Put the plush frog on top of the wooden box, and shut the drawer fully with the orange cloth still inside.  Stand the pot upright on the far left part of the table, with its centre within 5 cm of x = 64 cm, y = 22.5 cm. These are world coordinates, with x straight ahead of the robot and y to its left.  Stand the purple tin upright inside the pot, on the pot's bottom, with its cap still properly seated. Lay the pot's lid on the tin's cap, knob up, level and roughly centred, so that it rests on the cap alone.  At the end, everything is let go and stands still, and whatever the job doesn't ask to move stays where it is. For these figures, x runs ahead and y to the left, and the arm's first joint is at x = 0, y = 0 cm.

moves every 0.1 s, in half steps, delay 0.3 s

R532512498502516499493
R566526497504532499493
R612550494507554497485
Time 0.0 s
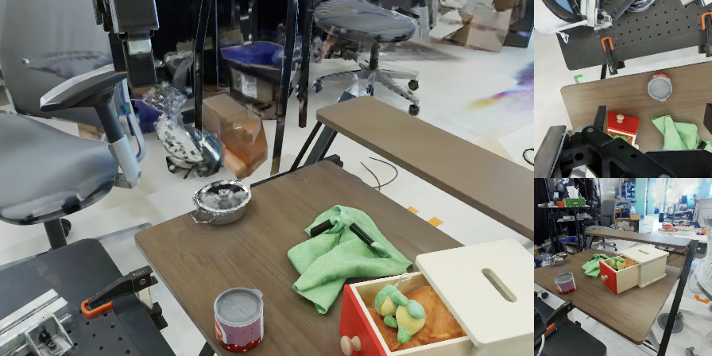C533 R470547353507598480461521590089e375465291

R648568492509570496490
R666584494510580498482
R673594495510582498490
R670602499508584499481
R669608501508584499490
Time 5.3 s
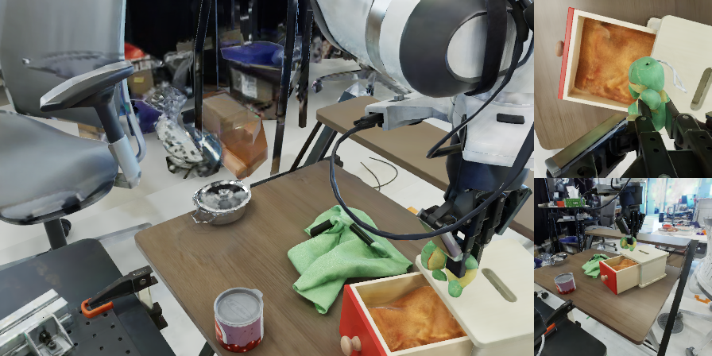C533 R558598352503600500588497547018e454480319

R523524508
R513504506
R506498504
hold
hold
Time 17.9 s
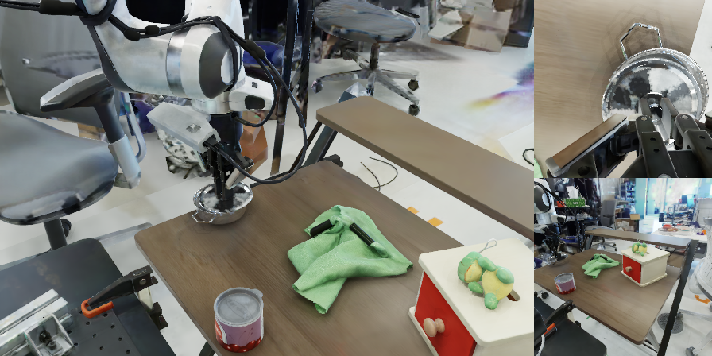C533 R480632435500600500429500571017e446489349

R519454348
R517476323
R509522350
R499558384505496502490
R492576437505496502490
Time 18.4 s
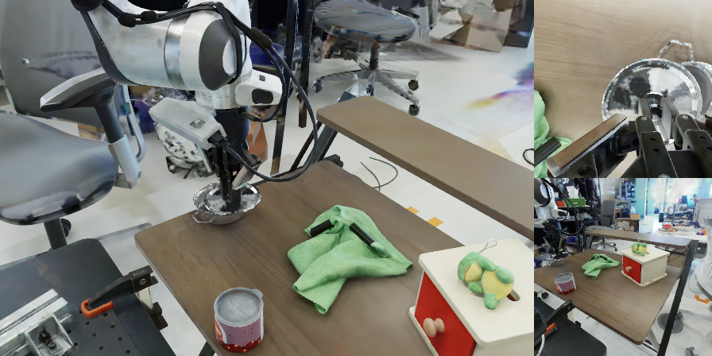C533 R486625414501600497430503571017e446483342

R490578476507494501490
R496560506506494500490
R504546520506496500490
R507530523506496498490
R509520522
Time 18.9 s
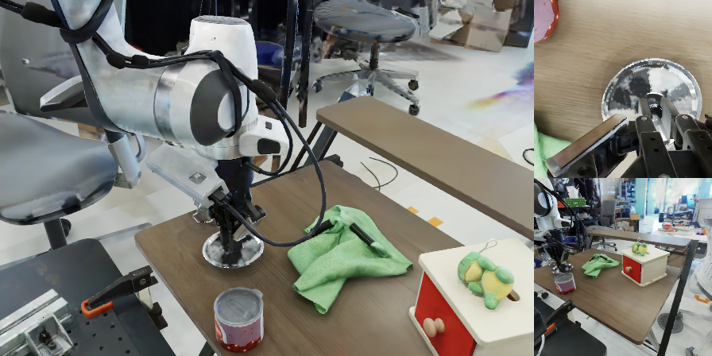C533 R485636401499600498430501571017e447482337

R511514522
R510512520
R510510520
R510510520
R510510520
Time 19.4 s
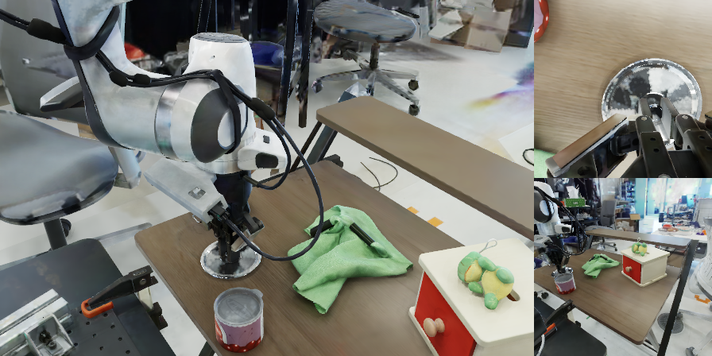C533 R484639401499600498429501570017e449484339

R509510516
R504510511
R502510506
R500508500
R497508499
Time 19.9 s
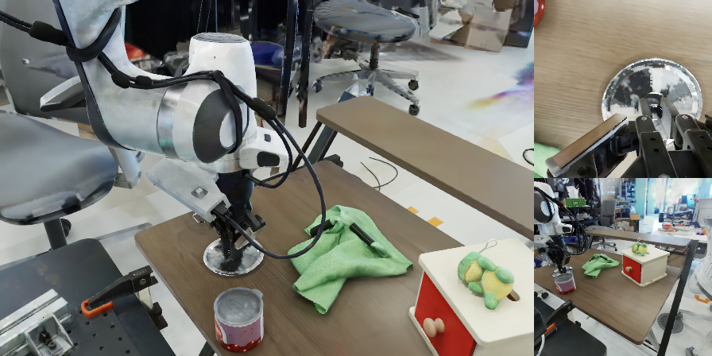C533 R486639403501600500428500570017e449485340

R497508497
R497508497
R497504497499502503524
R497498497499502503524
R497498497499502503523
R499494496498502501515
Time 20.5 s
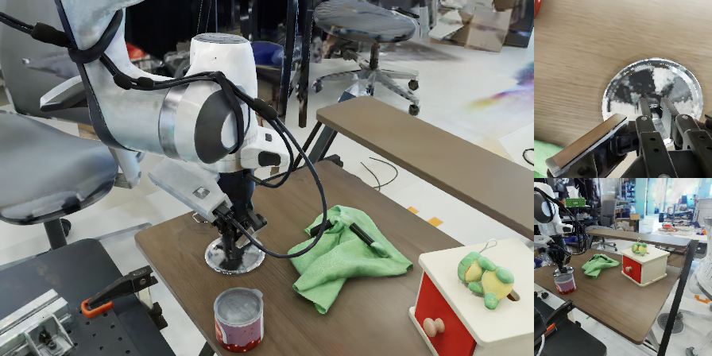C533 R486639404501600501428500570017e449485340

R492460507498498501506
R488428518498494501500
R469400556498484501500
R449380583496478501500
R433396611497474503500
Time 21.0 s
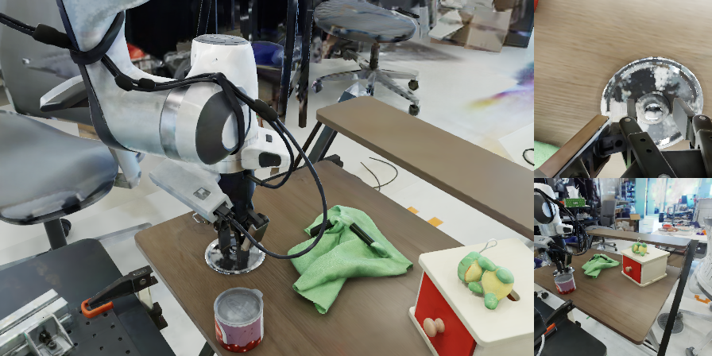C533 R486638406501600501428500569040e448485341

R422424628495472504500
R420472629495472504500
R423512626495472504500
R446544591496478506500
R471564557494484507500
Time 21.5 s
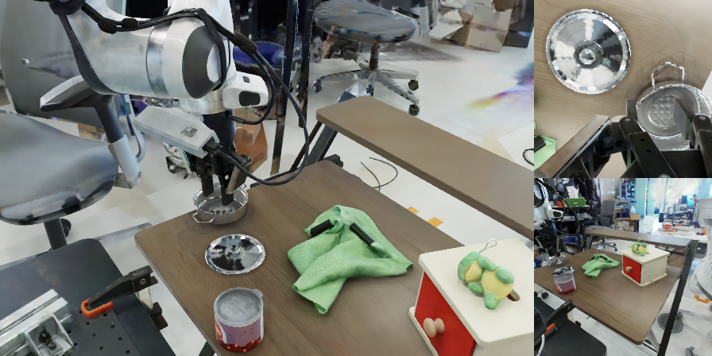C533 R476624428503600502418501557040e444483344

R498548522495490504500
R513526506494494502500
R515500500
R511486500
R506480498
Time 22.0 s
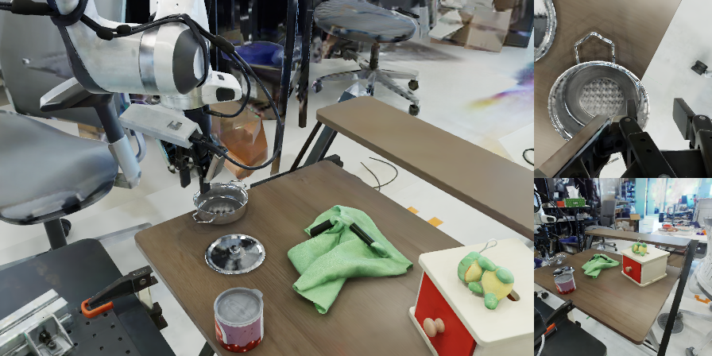C533 R467634440500600501413499550040e444491353

R502480495
R499482492
R497484493
R495486493
R495490493
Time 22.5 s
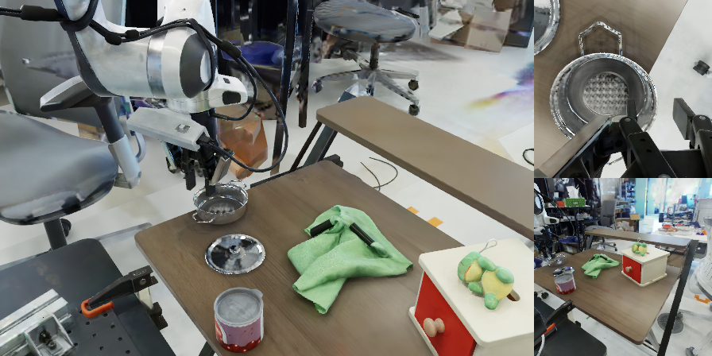C533 R469634441500600501413500549040e445493354

R496494495
R496498495
R495502493
R495502493
R496502495
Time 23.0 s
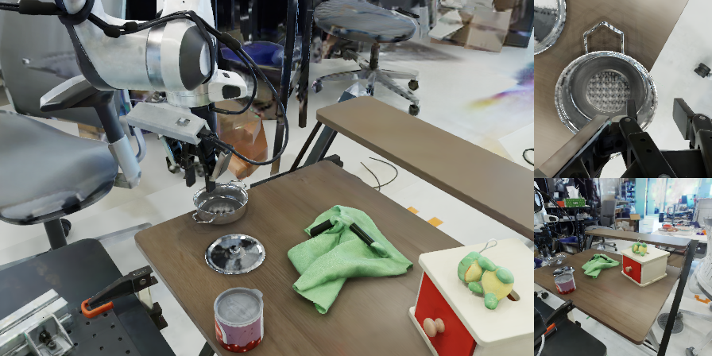C533 R469632440501600500412501548040e445492353

hold
hold
hold
hold
hold
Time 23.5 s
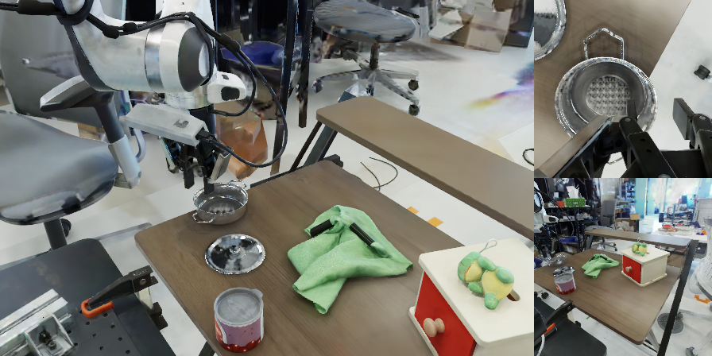C533 R468632439500600499412500548040e445491353

hold
hold
hold
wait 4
R503518503
R503538503
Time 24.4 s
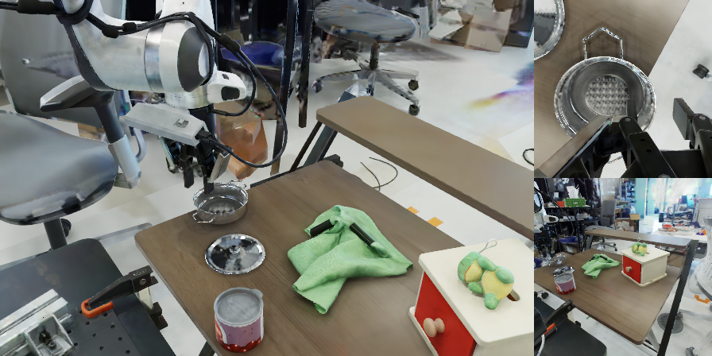C533 R468632440500600500412500548040e445492353

R504538505
R506536504
R507528506499500498494
R507520508499500498494
R507516508500500496491
R507514508500500496495
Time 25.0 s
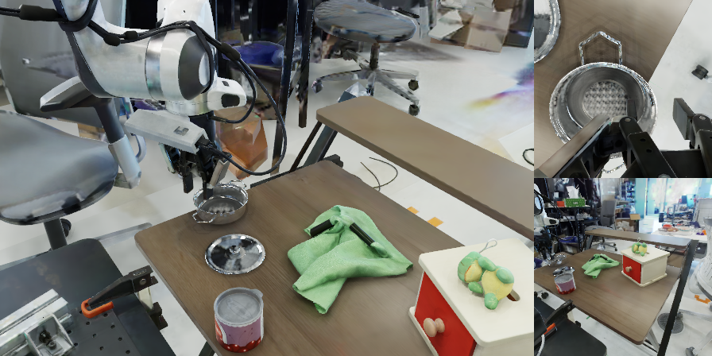C533 R468635439499600500413499549038e445493353

R507514508499500496490
R505512507499500496493
R505512507499498496473
R505510507499500496478
R505508507499500498481
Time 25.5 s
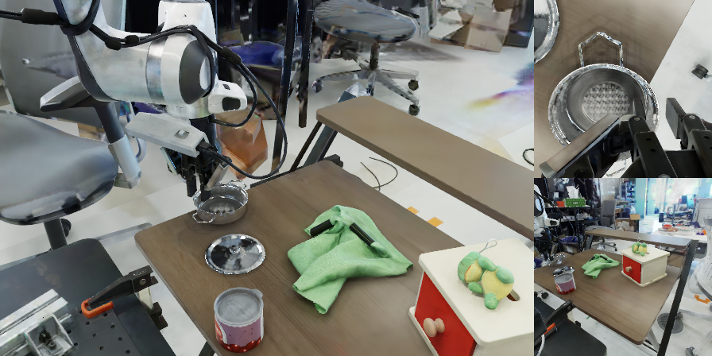C533 R468636439499600500413499549022e446493354

R504506505499500498490
R512486502499502498492
R519468499500502500492
R558460505498502501492
R595454505
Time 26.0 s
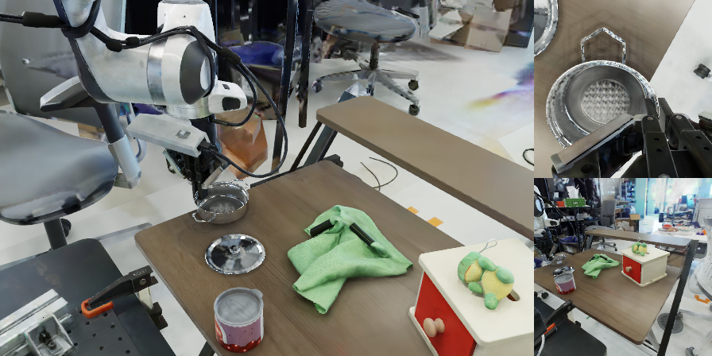C533 R469637440500600501412500548008e446494355

R616468505
R621488507
R589518507499498507493
R553538509499498509493
R521536509499498509493
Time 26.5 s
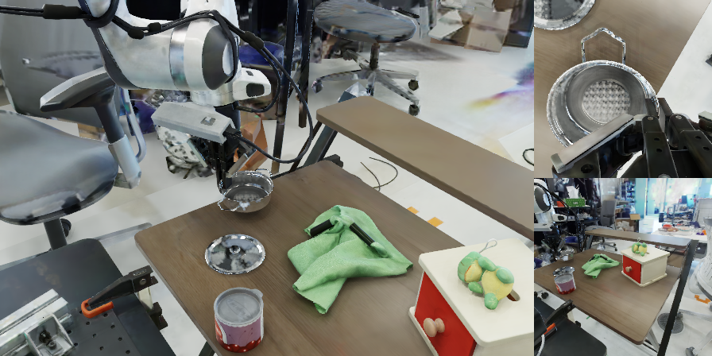C533 R488631442504600500413503549008e449497354

R504524511499498509493
R497508508499498507493
R492506501499498507493
R488506498499498507493
R488504496499498507493
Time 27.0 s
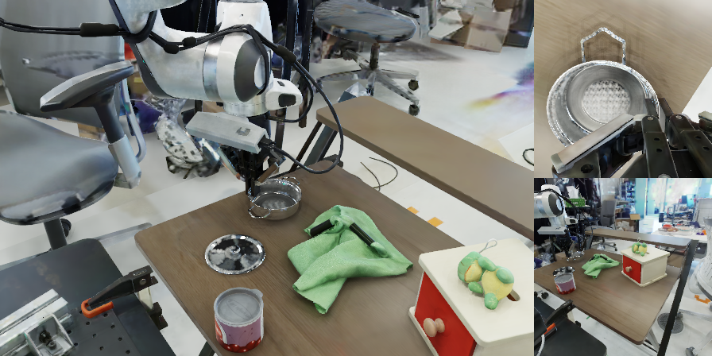C533 R494637444503600501413502550008e453502355

R488504496499498507493
R488504496499498507493
R488504496499498507493
R488504496499498507493
R488504496499498507493
R488504496499498507493
R490506497
R490506497
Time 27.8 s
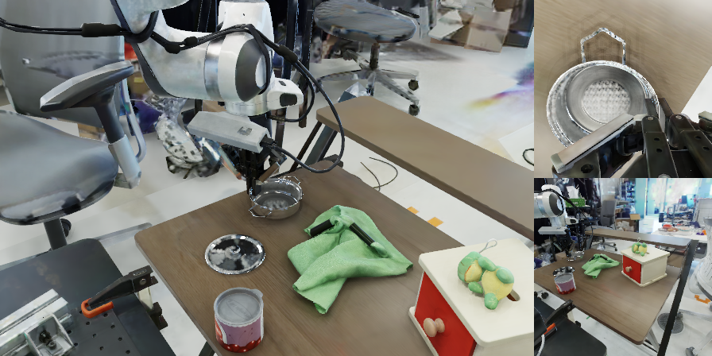C533 R493637444502600501413502549008e453503355

R490506497
R490506497
R490506497
R490502497499500503525
R490500497499500503525
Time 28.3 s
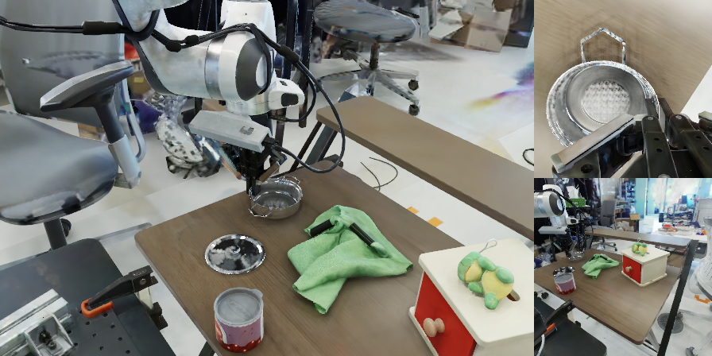C533 R493637444502600500412501548008e453503355

R490498497499500503523
R497488499501500502514
R503450490502502499506
R505416481
R503388432502504499500
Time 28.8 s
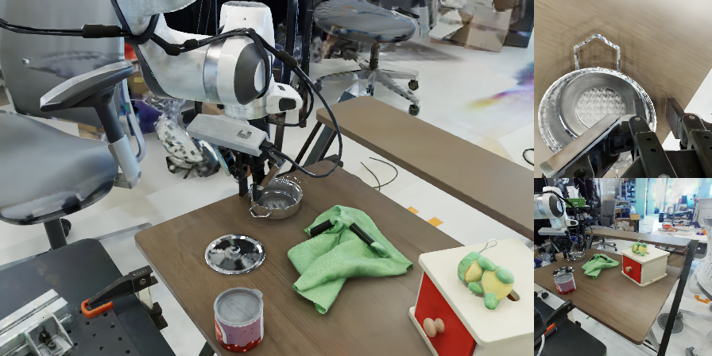C533 R491639443500600499412500548032e453503355

R500372382
R495380332497506499500
R491394301497506497500
R483416287499506496519
R477432287502506495519
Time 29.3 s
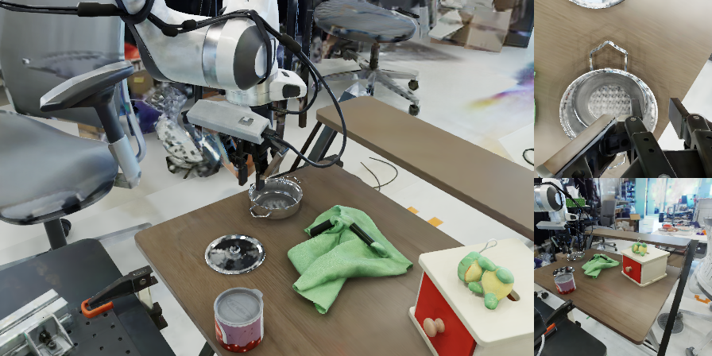C533 R493627435498600501413498550032e451494348

R474450286502506495532
R475460288502506495523
R477474292501506493530
R478484295503506492522
R479504312503506490519
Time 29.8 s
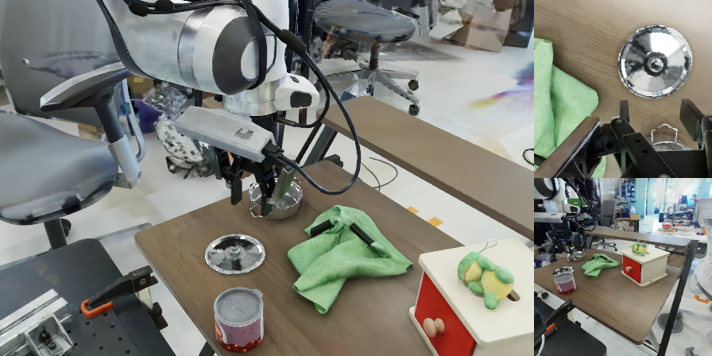C533 R493620400497600499415498553061e445477331

R481522324503506490510
R485536377503504490500
R488546423501502493500
R494528464501498493500
R499512487501498493500
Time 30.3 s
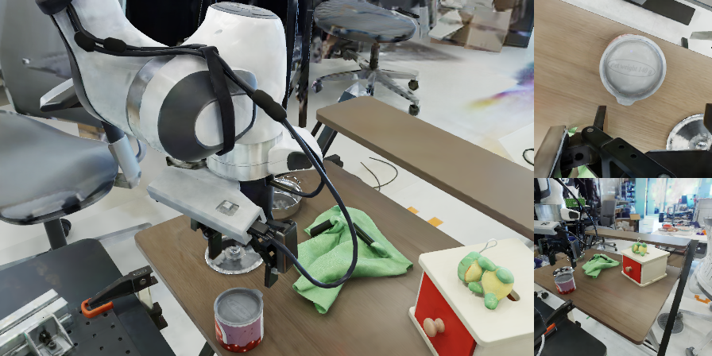C533 R490625368497600499418498557089e440470321

R502500499503500492500
R504490500503500490500
R506488498501500491500
R505488496501500491500
R500488496500502494500
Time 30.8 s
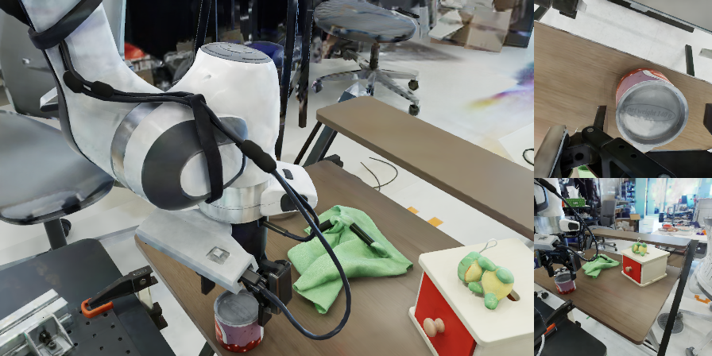C533 R489630364497600500417498556089e442472320

R498488494
R498488494
R499490496
R499492496
R499496498
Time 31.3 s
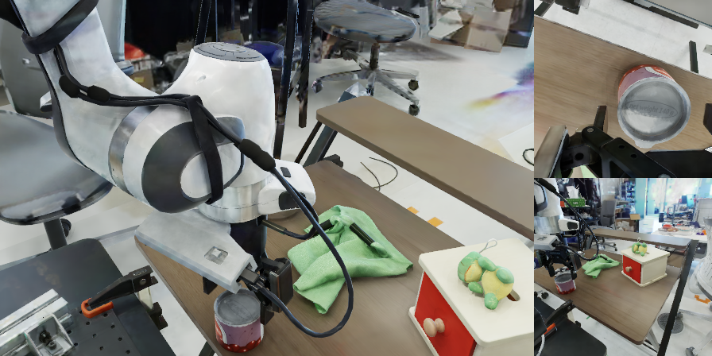C533 R490629364500600500418500557089e442471320

hold
hold
hold
hold
R503520501
